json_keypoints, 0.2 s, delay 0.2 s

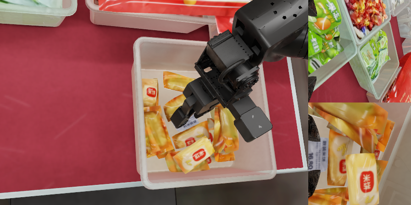R 255 -126 22, -26 -11 -96, -40 92 1, 47. L 271 541 223, 70 -44 -57, -52 -85 1, 92. Camera 157 198 699, 19 -33 -92, -7 -94 33
{"right": {"points": [286.1, -113.6, 137.7, 268.8, -157.1, 22.2, 241.7, -95.6, 22.6]}, "left": {"points": [187.1, 593.4, 291.2, 241.4, 493.3, 223.5, 300.3, 589.0, 222.5]}}

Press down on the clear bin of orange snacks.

{"right": {"points": [289.0, -113.1, 130.9, 274.2, -169.6, 16.2, 236.7, -84.5, 16.9]}}
